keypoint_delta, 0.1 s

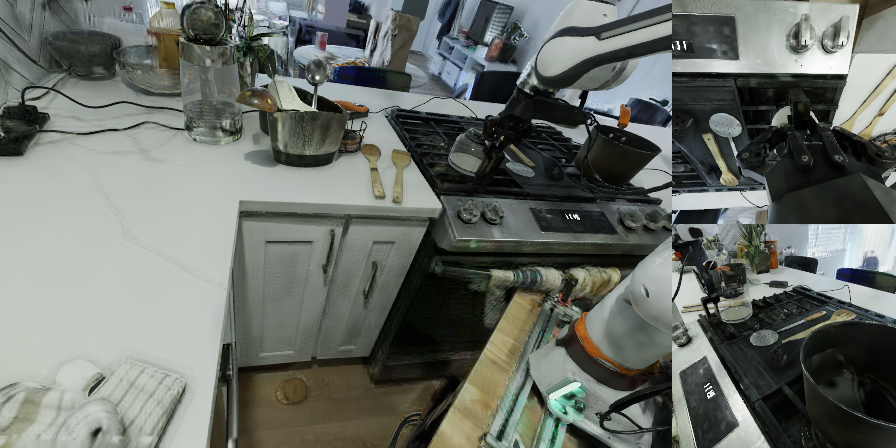R 472 328 790, -5 99 16, -99 -3 -14, 27. Camera 447, 10 63 77, 99 -16 0

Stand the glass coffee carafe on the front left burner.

R501504513527498505485500499
